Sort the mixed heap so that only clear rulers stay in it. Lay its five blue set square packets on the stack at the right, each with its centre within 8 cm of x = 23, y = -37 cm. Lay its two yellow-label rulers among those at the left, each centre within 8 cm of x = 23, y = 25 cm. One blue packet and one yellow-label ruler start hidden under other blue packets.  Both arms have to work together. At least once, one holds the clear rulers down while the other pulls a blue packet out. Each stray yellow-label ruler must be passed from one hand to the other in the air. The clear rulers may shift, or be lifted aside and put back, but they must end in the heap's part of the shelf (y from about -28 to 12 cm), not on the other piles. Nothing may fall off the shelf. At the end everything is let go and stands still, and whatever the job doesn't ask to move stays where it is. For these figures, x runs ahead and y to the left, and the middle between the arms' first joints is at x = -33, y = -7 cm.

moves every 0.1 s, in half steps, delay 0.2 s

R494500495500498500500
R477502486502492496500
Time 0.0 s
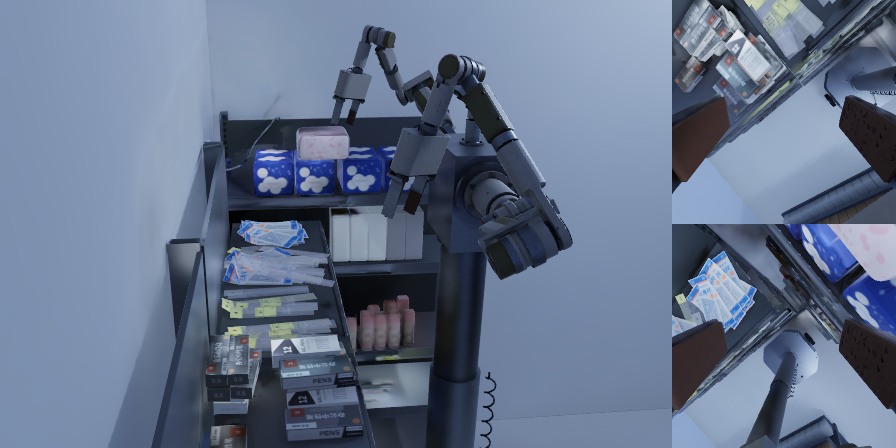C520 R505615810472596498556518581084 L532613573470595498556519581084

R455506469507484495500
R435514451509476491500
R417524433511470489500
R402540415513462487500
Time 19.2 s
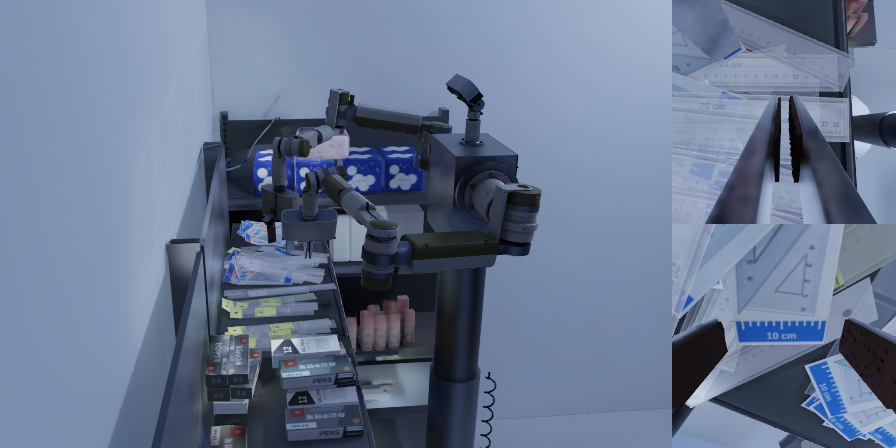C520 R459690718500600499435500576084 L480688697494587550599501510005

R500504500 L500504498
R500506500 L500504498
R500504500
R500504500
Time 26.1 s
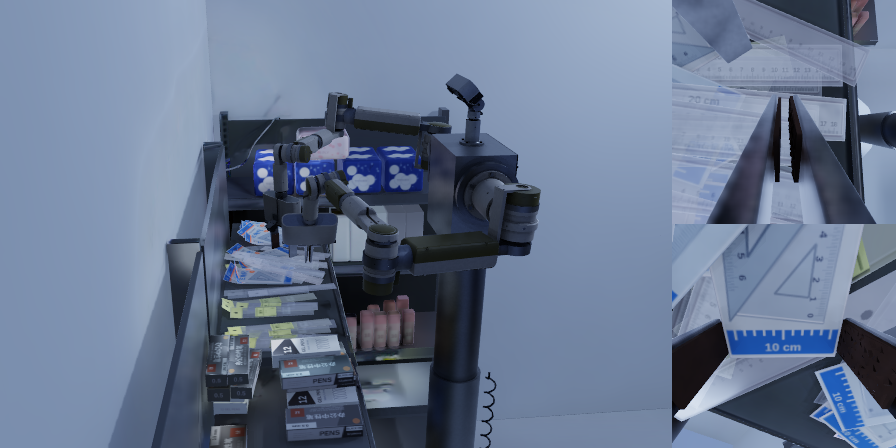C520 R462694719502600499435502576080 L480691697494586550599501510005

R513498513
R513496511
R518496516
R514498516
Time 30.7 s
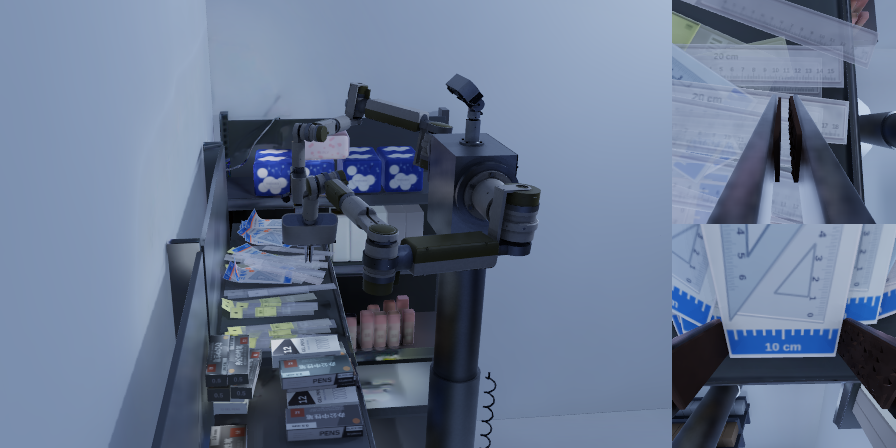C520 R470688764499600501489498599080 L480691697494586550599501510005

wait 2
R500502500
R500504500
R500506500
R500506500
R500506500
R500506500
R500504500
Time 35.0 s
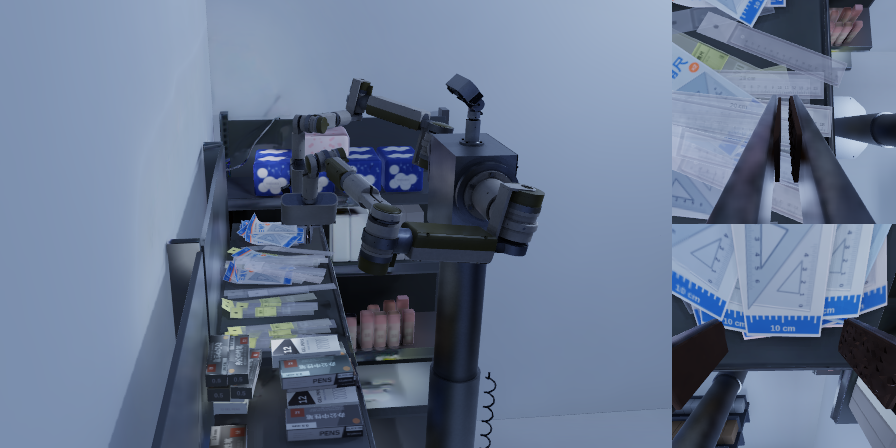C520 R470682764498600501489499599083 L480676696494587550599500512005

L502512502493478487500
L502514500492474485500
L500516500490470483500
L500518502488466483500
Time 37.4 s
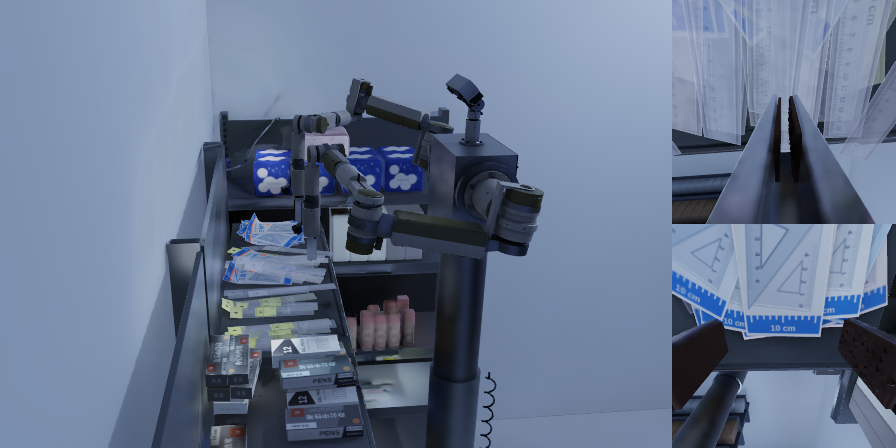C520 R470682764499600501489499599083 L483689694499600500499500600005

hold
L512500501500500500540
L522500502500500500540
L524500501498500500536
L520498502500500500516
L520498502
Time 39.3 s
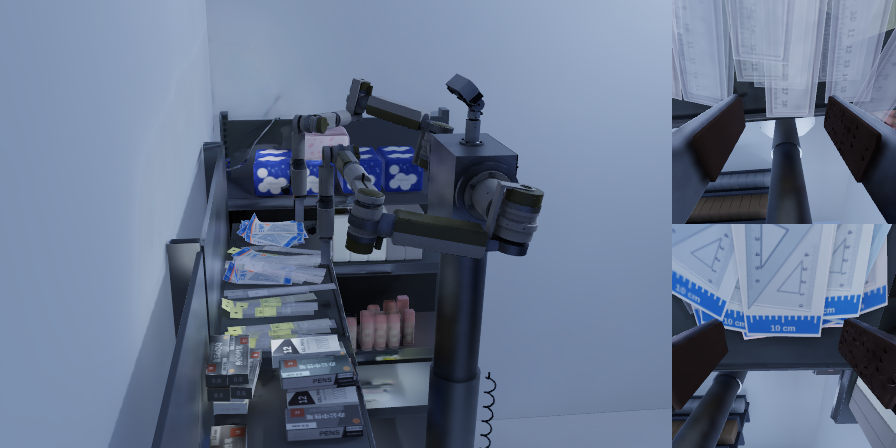C520 R470682764499600501489499599083 L493690696499600500499500600060

L500506500
L500506500
L500506500
L502504500
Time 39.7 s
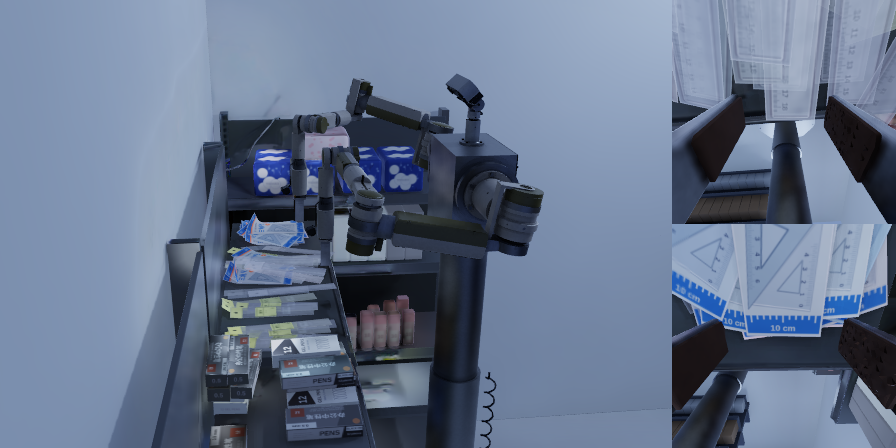C520 R470682764499600501489499599083 L492692696499600500499500600060

L502504500
L500506500
L500506498
L500504500
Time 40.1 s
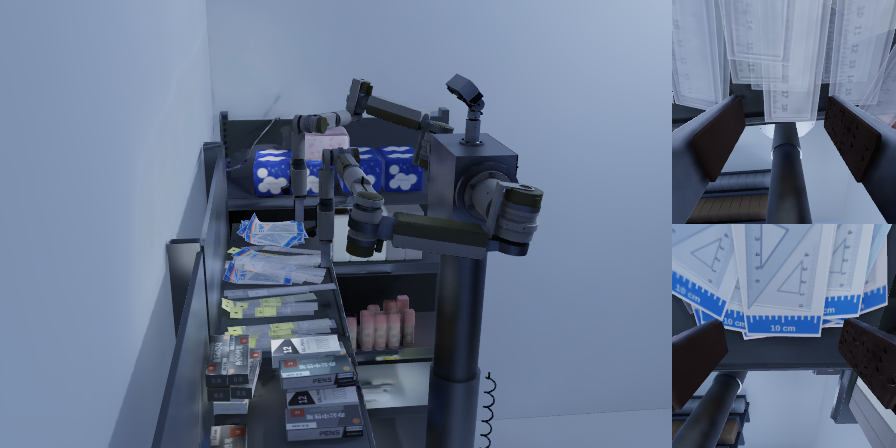C520 R470682764499600501489499599083 L493693696499600500499500600060

L500504500
L500506500
L500506500
L500504500
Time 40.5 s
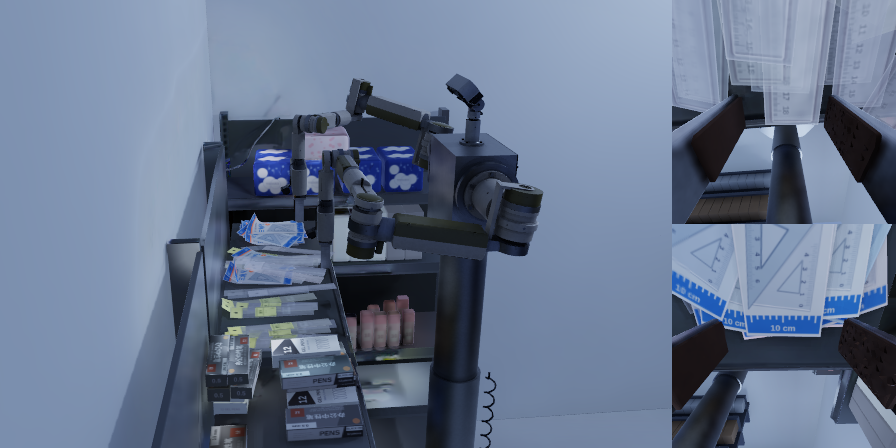C520 R470682764499600501489499599083 L493693695499600500499500600060

hold
hold
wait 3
L500502498500500500513
L498500496500500500513
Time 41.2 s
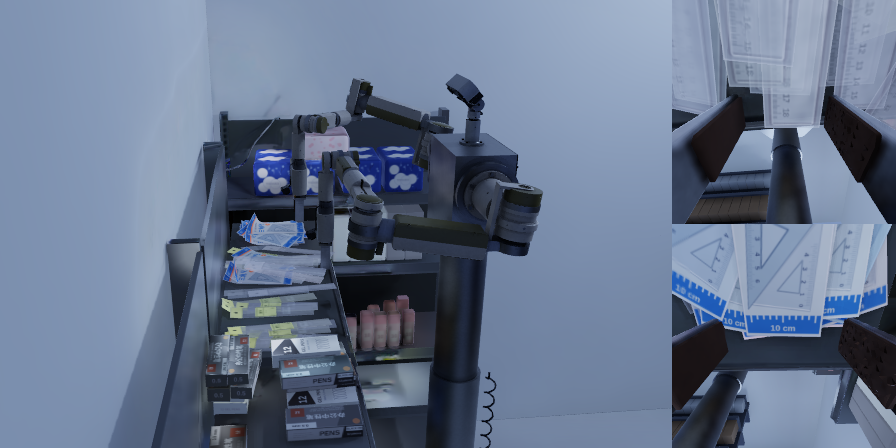C520 R470682764499600501489499599083 L492694695499600500499500600060

L490500495
L482500496
L480500496
L484500496
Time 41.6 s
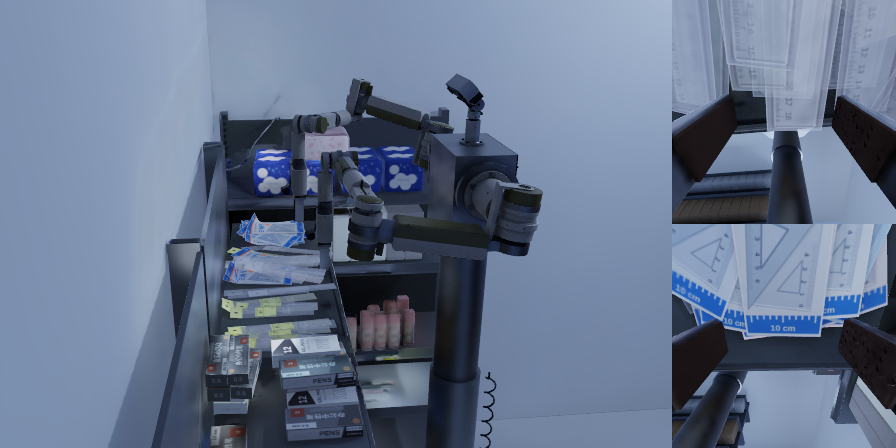C520 R470682764499600501489499599083 L491694695499600500499500600073

L486500499
L486500500
L488500501
L490500499
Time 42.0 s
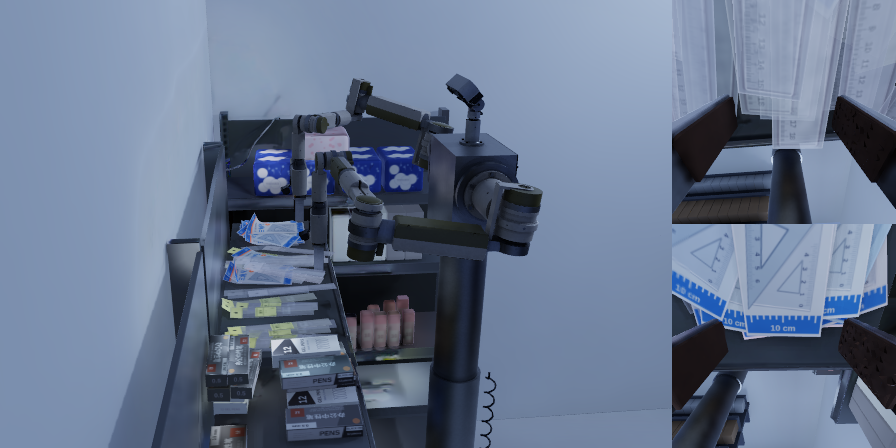C520 R470682764499600501489499599083 L487694694499600501498499600073

L490500499
L490500499
L492502499
L492500499
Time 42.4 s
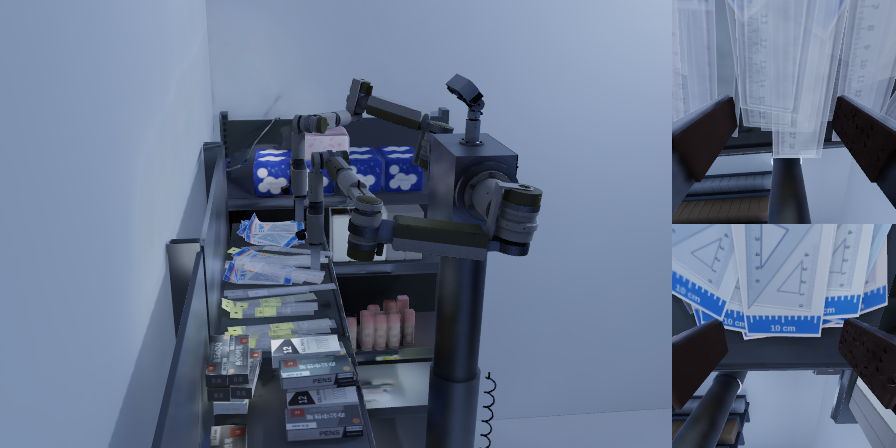C520 R470682764499600501489499599083 L485694694499600501498499600073

L494500501
L494500501
L496500500
L496500500
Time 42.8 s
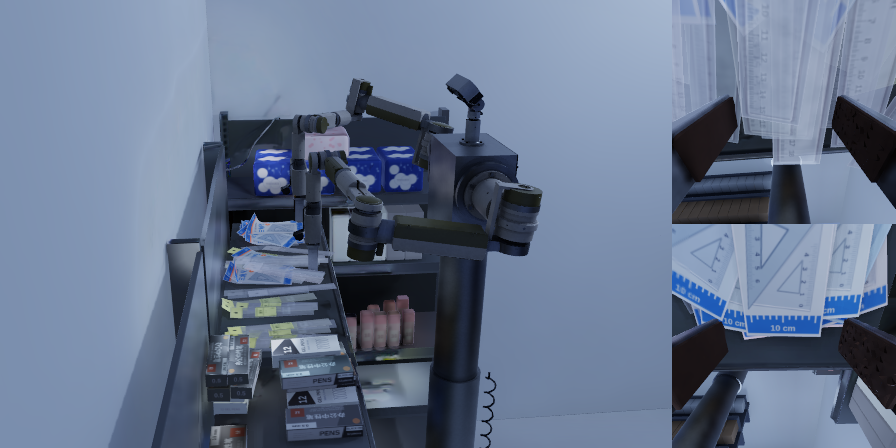C520 R470682764499600501489499599083 L483694694499600501498499600073

L496500500
L496500500
L494500499
L494502499
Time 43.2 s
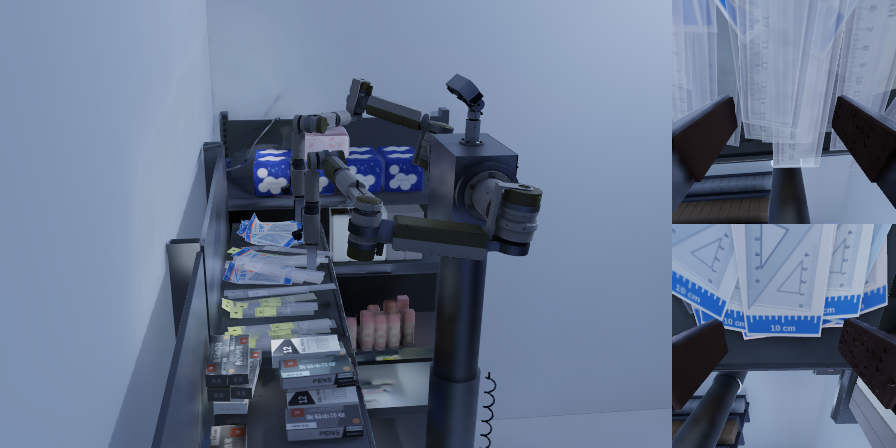C520 R470682764499600501489499599083 L482694694499600501498499600073

L496502500
L496500500
L496500500
L496500500
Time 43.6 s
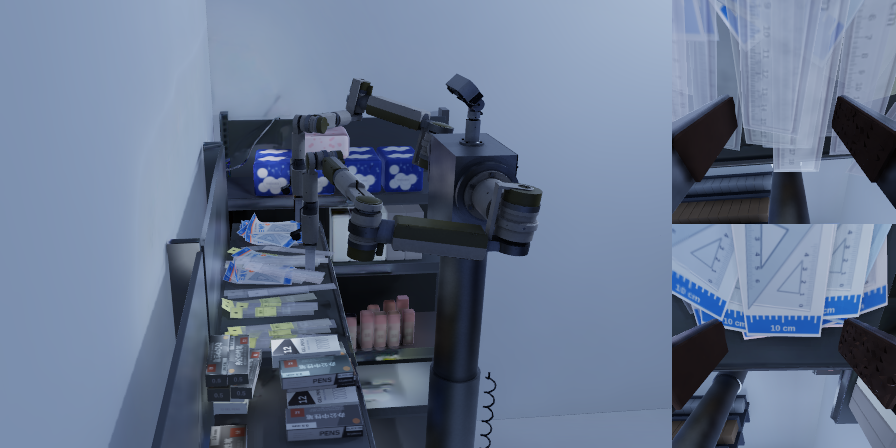C520 R470682764499600501489499599083 L481694694499600501498499600073

L496500500
hold
hold
hold
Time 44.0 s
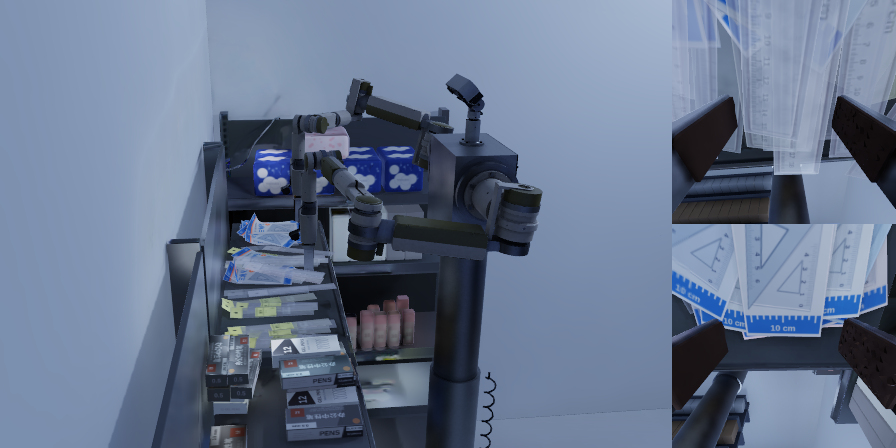C520 R470682764499600501489499599083 L481694694499600501498499600073

hold
L500502500
L500504500
L500504500
L500504500
L500506500
L500500500
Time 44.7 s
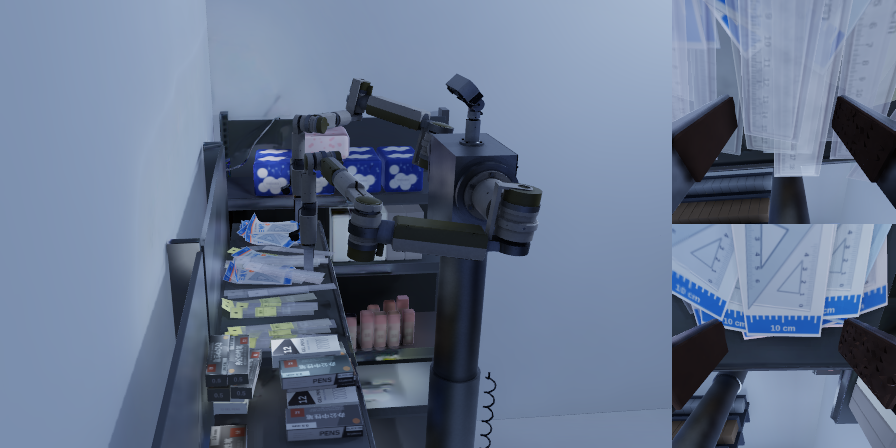C520 R470682764499600501489499599083 L481695694499600501498499600073

L500500500
L500500500
L500498500
L502496500
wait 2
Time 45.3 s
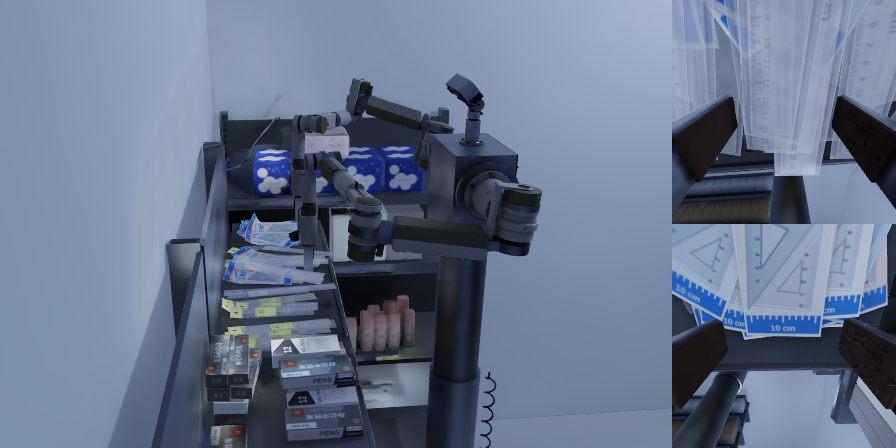C520 R470682764499600501489499599083 L480695694499600501498499600073

hold
L500502500
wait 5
L500502500500500500460
L500502500500500500460
L500500500500500500476
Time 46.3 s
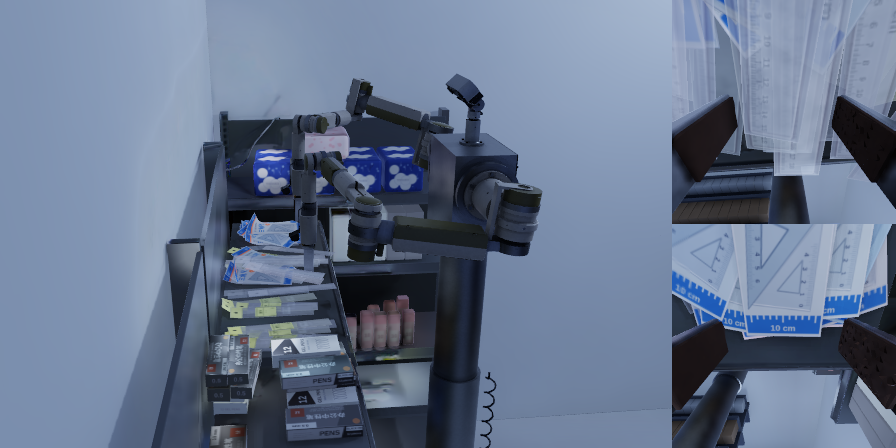C520 R470682764499600501489499599083 L481695694499600501498499600053

L500500500500500500490
L500500500500500500491
L500500498500500500491
hold
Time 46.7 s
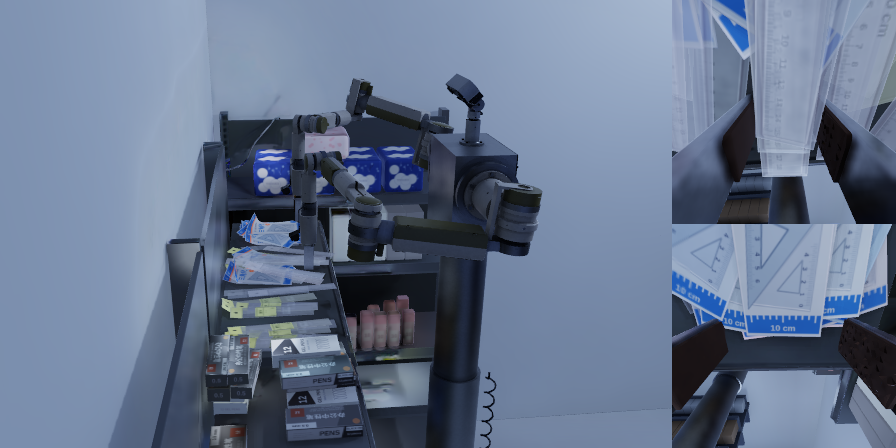C520 R470682764499600501489499599083 L481695694499600501498499600039

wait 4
L500490500
L500478500
L516454502
L528432503
L518456502
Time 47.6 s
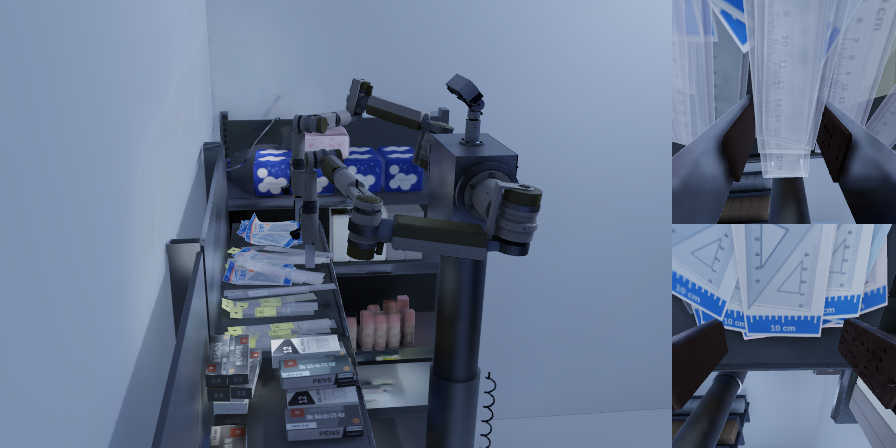C520 R470682764499600501489499599083 L483690694500600501499499600039

L502488500
hold
hold
hold
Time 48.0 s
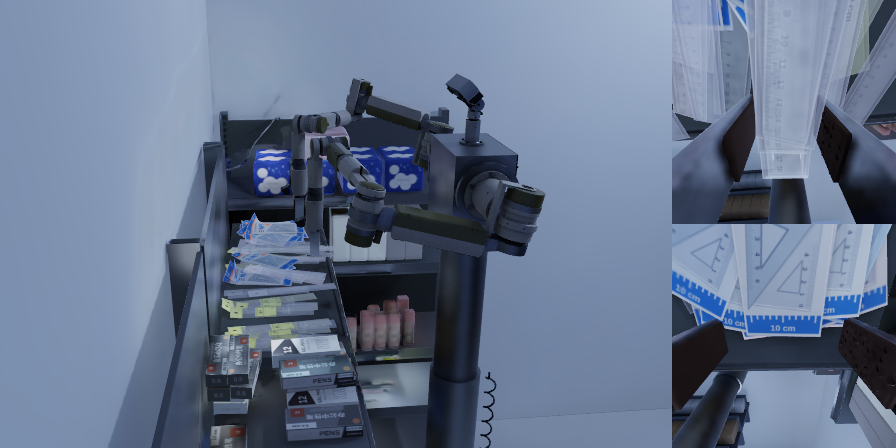C520 R470682764499600501489499599083 L485684695499600500499500600039

hold
L498502484
L496508439500492500490
L498518387500484500490
L505524356500480500490
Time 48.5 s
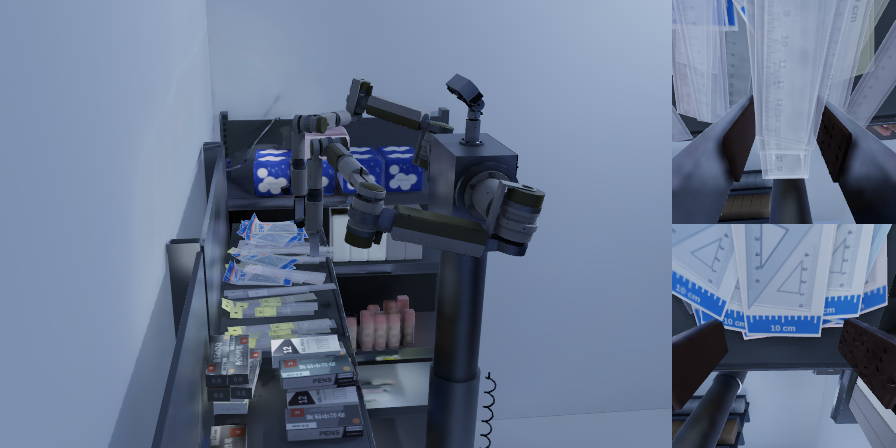C520 R470682764499600501489499599083 L485685690499600500497500600039

L516526353500480500490
L522524374500484500490
L519518418500488500490
L510508465
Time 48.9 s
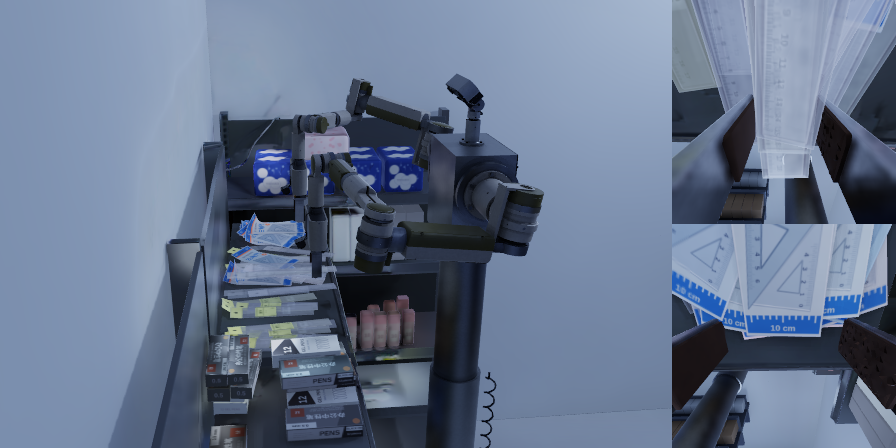C520 R470682764499600501489499599083 L487690664499600500485500599039

L503502492
hold
hold
hold
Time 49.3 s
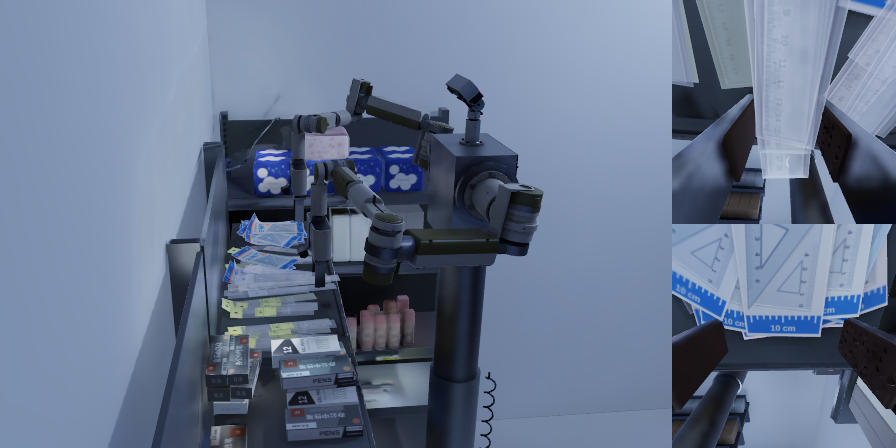C520 R470682764499600501489499599083 L488691656499600500481500598039

L500506500
L498516500
L500520500
L502512500
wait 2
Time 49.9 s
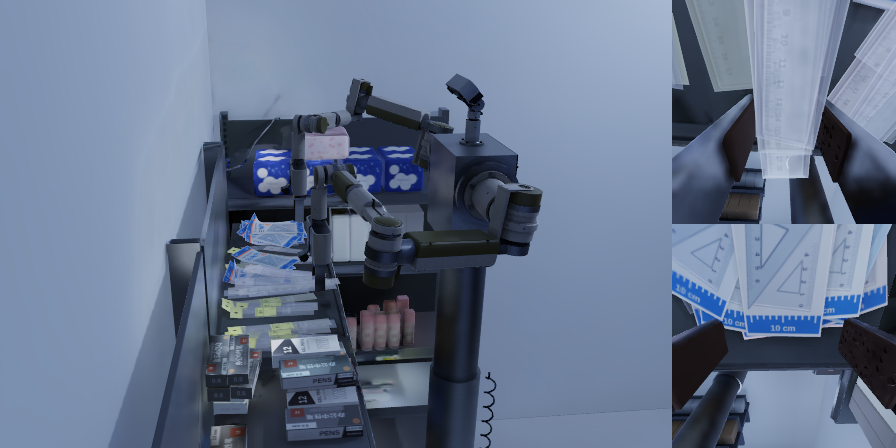C520 R470682764499600501489499599083 L489694657499600500481500598039

hold
hold
L500498500500500500514
L500496500500500500511
L500484500
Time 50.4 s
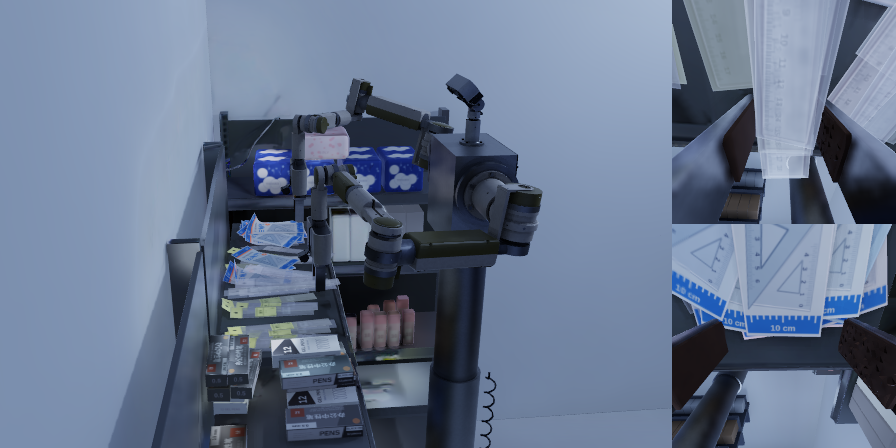C520 R470682764499600501489499599083 L489694657499600500481500598046

L500472500
L498450500
L498434500
L498458500
